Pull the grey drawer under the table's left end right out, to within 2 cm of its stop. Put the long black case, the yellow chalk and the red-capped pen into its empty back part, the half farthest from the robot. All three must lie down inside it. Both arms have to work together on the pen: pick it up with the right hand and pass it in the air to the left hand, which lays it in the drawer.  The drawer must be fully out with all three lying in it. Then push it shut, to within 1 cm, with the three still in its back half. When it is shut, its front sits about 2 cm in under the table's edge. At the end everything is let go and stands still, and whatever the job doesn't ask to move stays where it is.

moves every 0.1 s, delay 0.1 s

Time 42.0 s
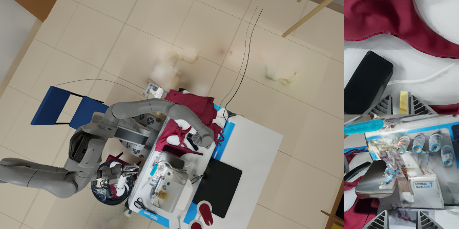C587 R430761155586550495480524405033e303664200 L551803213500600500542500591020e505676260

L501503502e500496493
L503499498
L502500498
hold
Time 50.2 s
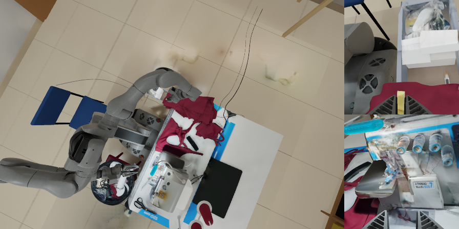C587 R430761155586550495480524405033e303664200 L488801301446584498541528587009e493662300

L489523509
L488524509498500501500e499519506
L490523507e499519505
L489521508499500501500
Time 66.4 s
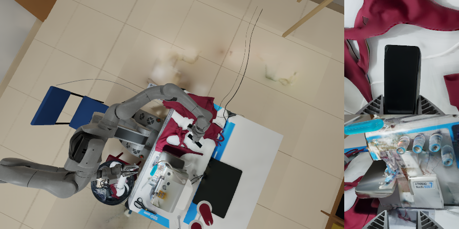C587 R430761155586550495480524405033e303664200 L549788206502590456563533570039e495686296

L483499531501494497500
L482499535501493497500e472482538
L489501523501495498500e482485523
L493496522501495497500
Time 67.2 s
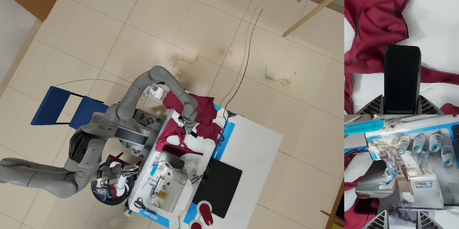C587 R430761155586550495480524405033e303664200 L538787226514591460555526579039e479677317

L494499510500497499500
L486509512
L475520516502498504500
L475519517502498504500
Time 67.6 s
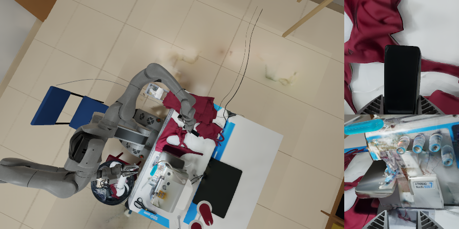C587 R430761155586550495480524405033e303664200 L541781229521589459554524581039e473677320

L473521519502498504500
L475519519502498504500
L472521525503496504500e478519514
L473517528503496502500e472538519
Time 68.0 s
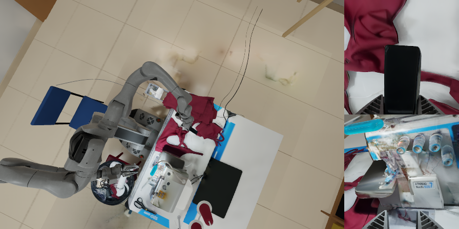C587 R430761155586550495480524405033e303664200 L538781234524589461552523583039e466680324

L463521531502496504500
L467514531502496502500
L470511532502496501500
L478509518
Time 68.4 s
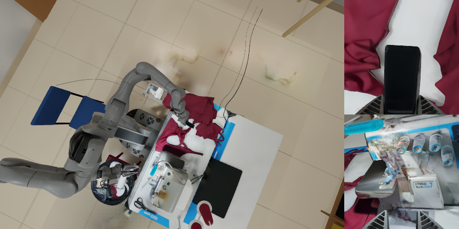C587 R430761155586550495480524405033e303664200 L529784247527590466547519586039e453693332

L480508518501498501500
L482503526502498499500e471503511
L476506531503497500500e466500512
L478509520
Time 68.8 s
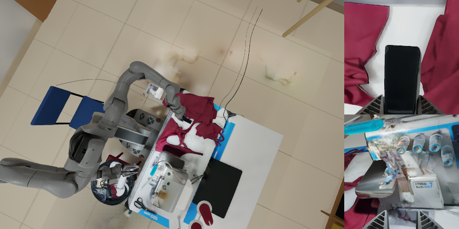C587 R430761155586550495480524405033e303664200 L523785257529590468544517588039e442697336

L480508520502499501500
L481504526503499499500e471497508
L477506529e467494508
L480508518502500501500
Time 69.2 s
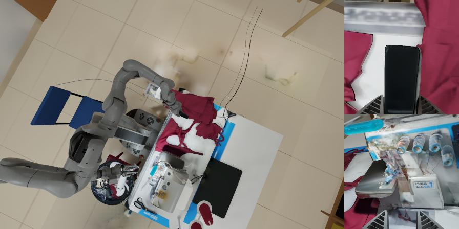C587 R430761155586550495480524405033e303664200 L517786267531591472542513590039e432697339

L481507519502500501500
L481504526503500500500
L477505530503499501500e469492504
L484504518e480483505
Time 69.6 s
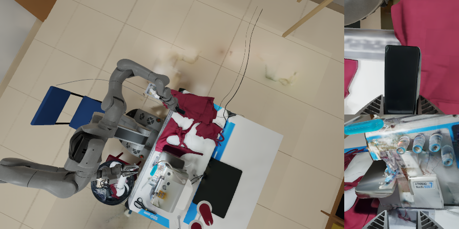C587 R430761155586550495480524405033e303664200 L510788277531592476542509590039e422698340

L482506518502500501500
L481505525503500500500
L477505529503499500500e467491500
L484504517e479482502
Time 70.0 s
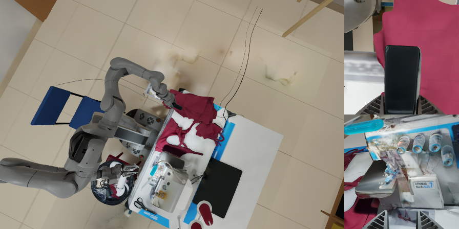C587 R430761155586550495480524405033e303664200 L504789287531593480542506591039e412695341

L483506517502500501500
L482505525503500500500
L478505529503500500500e472473499
L484504517e485469501
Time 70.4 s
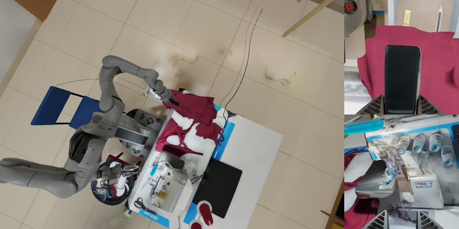C587 R430761155586550495480524405033e303664200 L498791297531594483542502591039e403689341

L483511517502500502500
L483517522503500503500
L481520525504499504500e500477501
L487526518504499506500e520483504
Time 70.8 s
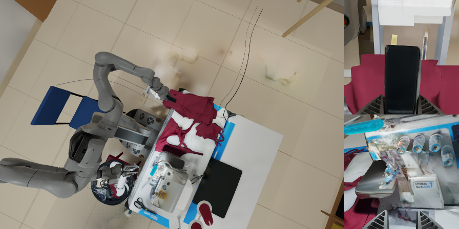C587 R430761155586550495480524405033e303664200 L491796305529595487541500591039e400680341

L490533511504500509500
L496526503503501507500
L501523499504501508500
L502526496504500511500e558501500
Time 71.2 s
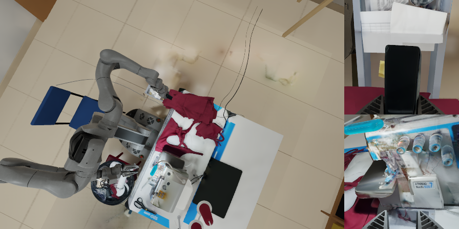C587 R430761155586550495480524405033e303664200 L487808311518598494541498591039e411678343

L513521493503501507500e558495497
L517516492502501504500
L517511489
L522507488499500498500
